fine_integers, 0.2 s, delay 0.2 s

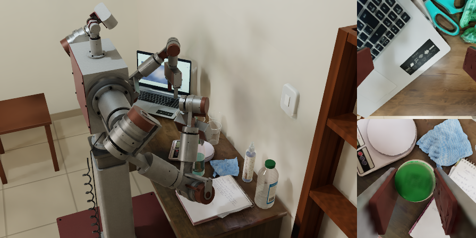R 382 -120 207, 35 25 -90, 58 -82 0, 29. L 468 424 140, -2 0 -100, 0 -100 0, 84. Camera -251 -1454 1335, 31 77 -56, 93 -37 0
38192,-12020,20665,-28021,-8885,-6360,2912,46842,42355,14029,31389,48,-241,8400

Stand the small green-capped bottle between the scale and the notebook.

38186,-12020,20065,-28027,-8894,-6349,5760,46853,42345,14029,31391,41,-236,8400
